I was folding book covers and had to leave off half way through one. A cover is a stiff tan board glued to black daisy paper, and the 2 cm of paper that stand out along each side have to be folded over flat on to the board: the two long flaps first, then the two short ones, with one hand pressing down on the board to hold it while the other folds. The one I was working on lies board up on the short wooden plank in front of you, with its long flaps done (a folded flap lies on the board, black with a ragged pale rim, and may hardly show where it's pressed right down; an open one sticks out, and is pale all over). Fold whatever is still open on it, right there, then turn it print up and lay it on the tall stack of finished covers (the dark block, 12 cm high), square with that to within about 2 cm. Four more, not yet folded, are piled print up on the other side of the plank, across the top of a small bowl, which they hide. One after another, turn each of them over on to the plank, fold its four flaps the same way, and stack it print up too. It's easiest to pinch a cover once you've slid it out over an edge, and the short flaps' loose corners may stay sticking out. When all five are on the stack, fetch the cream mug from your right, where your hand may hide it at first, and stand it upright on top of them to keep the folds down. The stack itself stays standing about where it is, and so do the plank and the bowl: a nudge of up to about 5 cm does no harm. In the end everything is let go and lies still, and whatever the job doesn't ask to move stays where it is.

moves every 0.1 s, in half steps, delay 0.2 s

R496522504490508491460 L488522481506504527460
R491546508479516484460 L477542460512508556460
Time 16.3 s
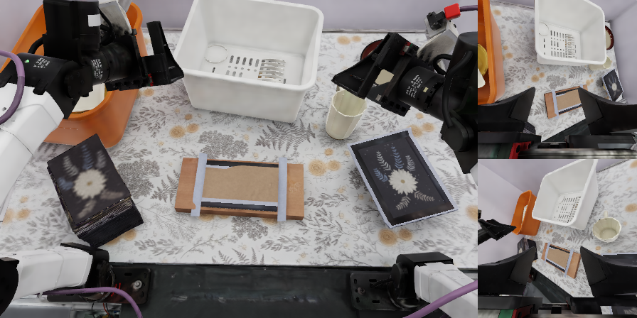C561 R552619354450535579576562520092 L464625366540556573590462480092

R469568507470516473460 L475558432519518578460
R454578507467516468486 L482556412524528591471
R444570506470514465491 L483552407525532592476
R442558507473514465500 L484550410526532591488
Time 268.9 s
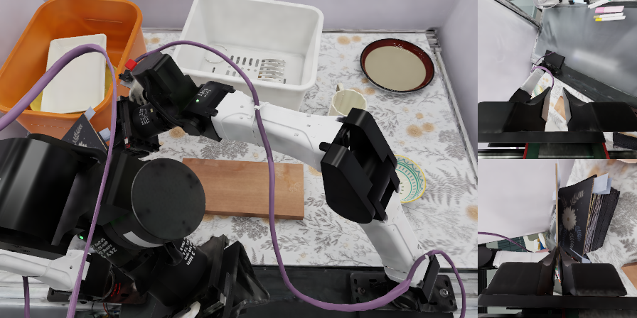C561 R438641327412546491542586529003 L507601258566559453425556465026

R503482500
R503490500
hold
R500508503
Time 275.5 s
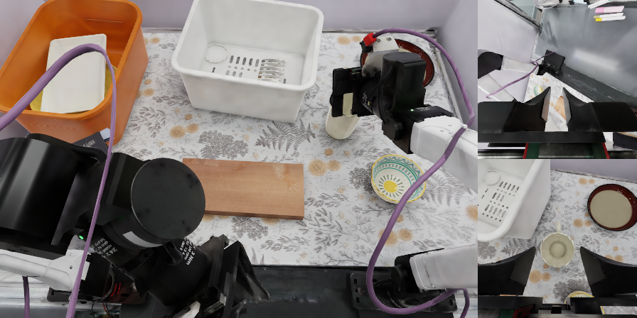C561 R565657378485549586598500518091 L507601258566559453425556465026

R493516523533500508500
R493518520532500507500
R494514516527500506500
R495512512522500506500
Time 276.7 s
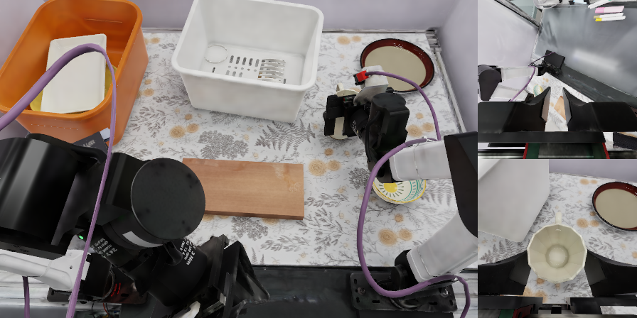C561 R564672380484535592598500518091 L507601258566559453425556465026

R496496499
R496498499
R496498499
hold
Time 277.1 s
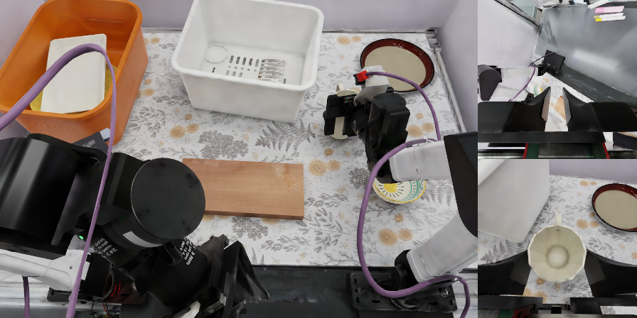C561 R564671380484534592598500518091 L507601258566559453425556465026

hold
hold
hold
R500498500500500500460
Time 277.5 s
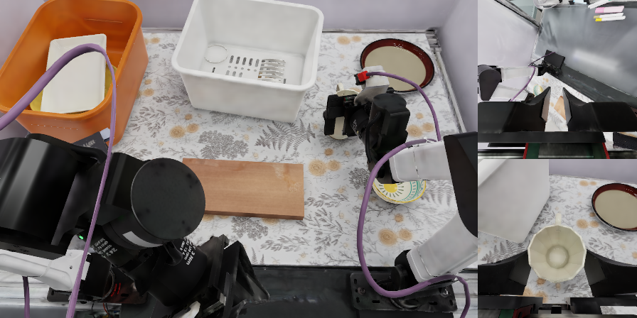C561 R564671380484534593599501517091 L507601258566559453425556465026

R500498500500500500460
R500498500500500500460
R500498500501500499460
R500498500501500499460
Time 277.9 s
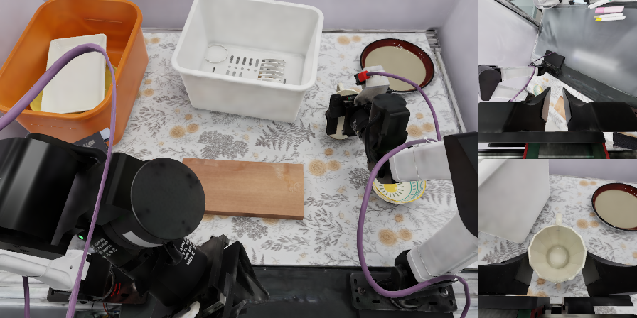C561 R564671380484534593599501517080 L507601258566559453425556465026

R500498500501500499460
R501502499499500499490
R501504499
R501494499497500497490
R500486500
R499476489490500496490
R499466477487500496490
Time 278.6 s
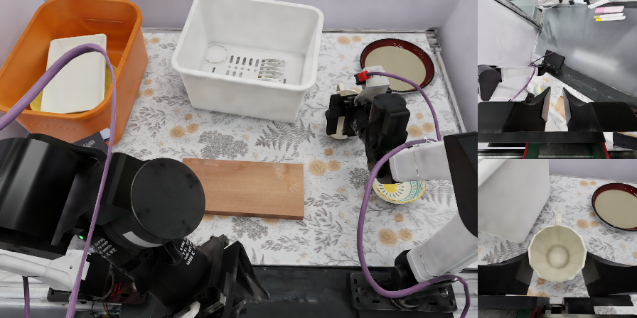C561 R565671379484535592599501517080 L507601258566559453425556465026

R491438465487496496490
R484412461491492498490
R470404438497478500490
R459406417501464501490
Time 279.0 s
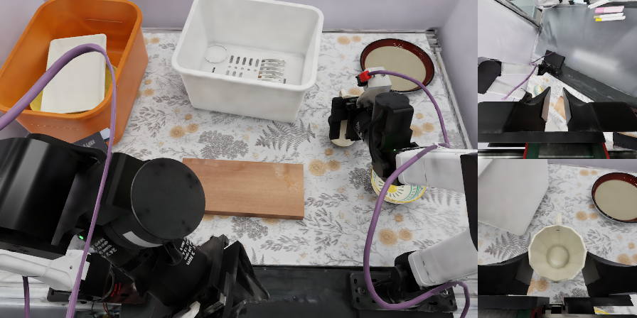C561 R565669372485545588599500517080 L507601258566559453425556465026

R449412404503462503490
R441428391501462501490
R418428400504466501490
R400418414510470504490
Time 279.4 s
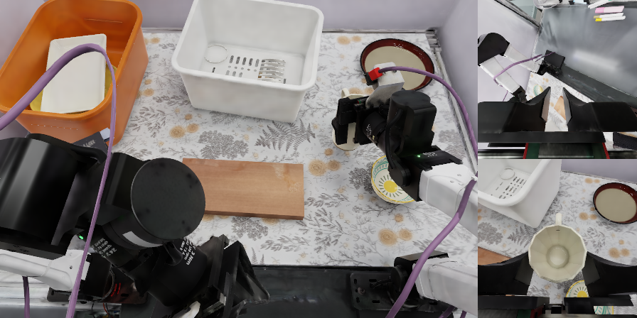C561 R561654360474541588596501528080 L507601258566559453425556465026

R372418439512468505490
R358412464512470508490
R342396493515470511490
R329380514516470515490
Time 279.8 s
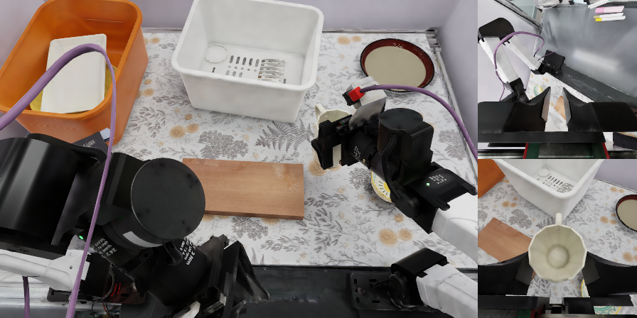C561 R542648345456541580588500548080 L507601258566559453425556465026

R327382514515470513490
R328390510512472513490
R328392497512474513490
R331396488509474514490
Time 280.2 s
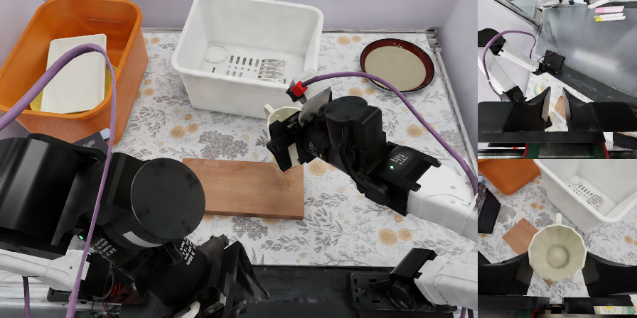C561 R517641344442543570577499564080 L507601258566559453425556465026

R333398482508474512490
R337398478506474511490
R340400472506472511490
R339402467506470511490
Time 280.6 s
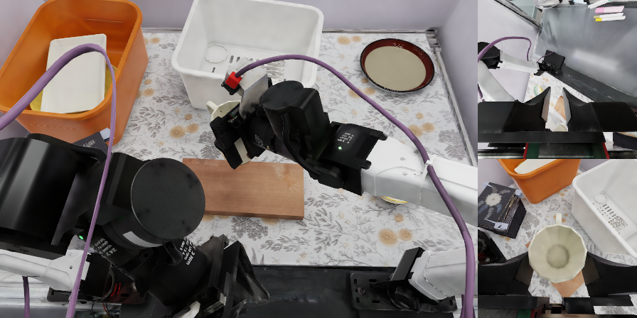C561 R491633340432542560566499576080 L507601258566559453425556465026

R345410463506470511490
R348416463508468509490
R355424461505468510490
R358430461505468510490
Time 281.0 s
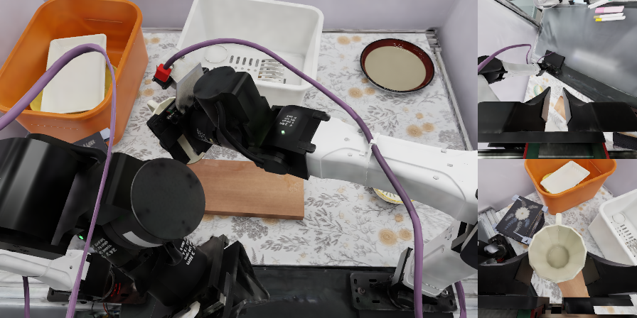C561 R467626336424542550555500583080 L507601258566559453425556465026

R366438461505470510490
R372444460505470510490
R383450460505472510490
R389452460505472510490
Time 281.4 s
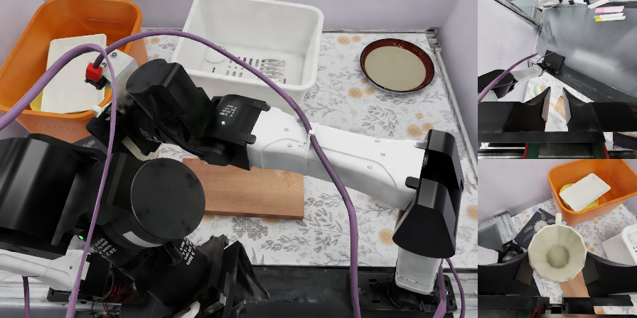C561 R447623331419542541545500589080 L507601258566559453425556465026

R406454467506476511490
R421452472506478514490
R441452479506484514490
R454448486506488514490
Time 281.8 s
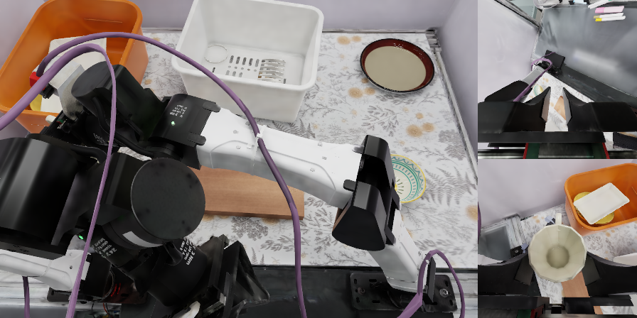C561 R431624328416542533536500593080 L507601258566559453425556465026

R462440488507490517490
R467434486508490518490
R476436484508490518490
R482438484508490518490
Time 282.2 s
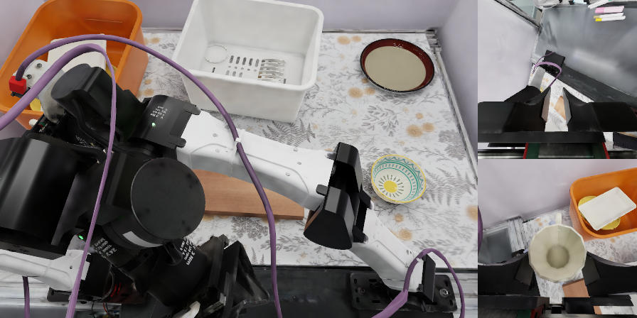C561 R426625328415542531535501594080 L507601258566559453425556465026

R486442485507490517490
R488442487507490517490
R488442487507490517490
R488442487507492517490
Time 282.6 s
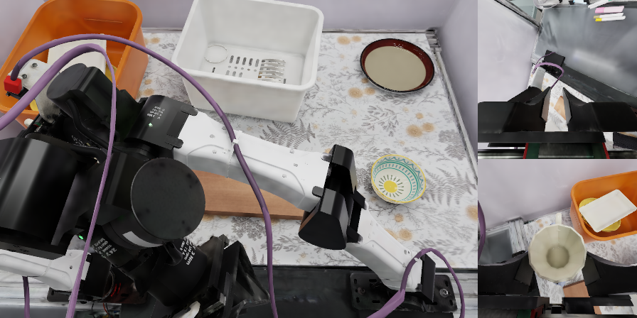C561 R425624327414541531534501594080 L507601258566559453425556465026

R488444489507492517490
R488444492507494517490
R491448495505496515490
R496456499503498511490
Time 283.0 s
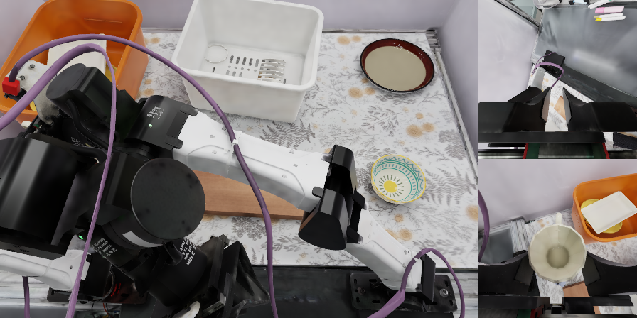C561 R424623326413540528531500595080 L507601258566559453425556465026

R500474500502500507490
R501490501
R503506503
R504510501
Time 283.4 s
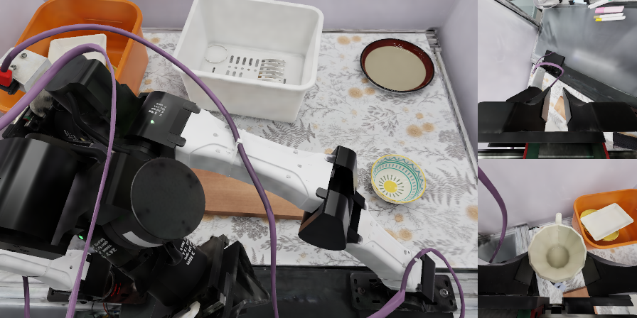C561 R423616326410533528530500595080 L507601258566559453425556465026

R504510501
R504508501
R504508501
R504508501
R504508501
R504508501
R503508500
R503508500
R503508500
R503504500
hold
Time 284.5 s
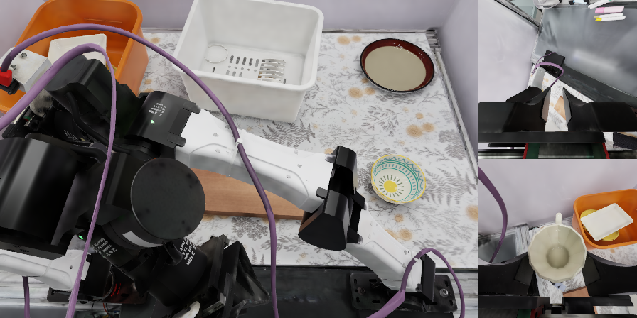C561 R423617326410534528530500595080 L507601258566559453425556465026

hold
hold
hold
hold
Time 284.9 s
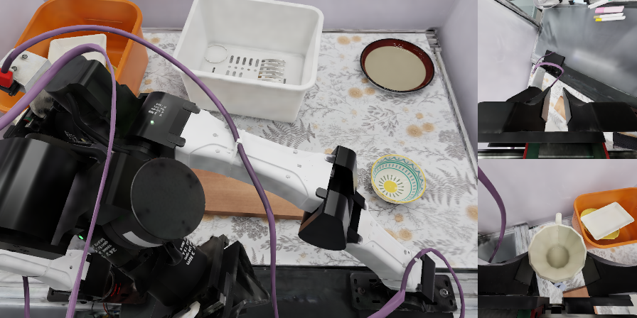C561 R423618326410535528530500595080 L507601258566559453425556465026

hold
R500496500
R500496500
R489488503505500512490
R475480507508500524490
R474504509507500522490
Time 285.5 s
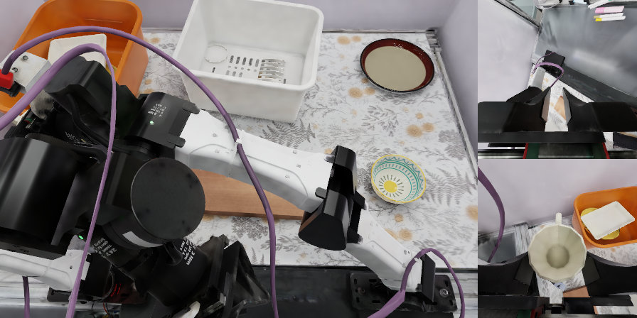C561 R423619326411535528530500595080 L507601258566559453425556465026

R471514509507500522490
R478530507505500515490
R482542505503500508490
R486532504502500507490
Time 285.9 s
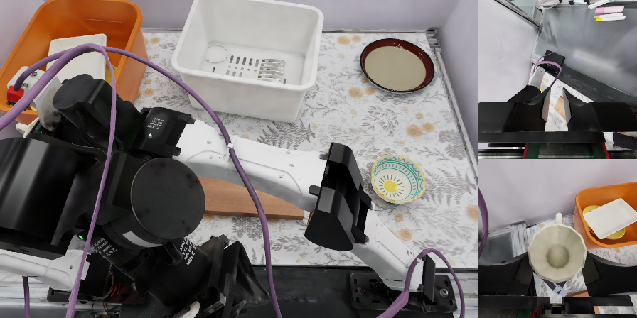C561 R421629326410535528530500595080 L507601258566559453425556465026

R490522502503500505490
R490512502503500505490
R492510500
R494506500
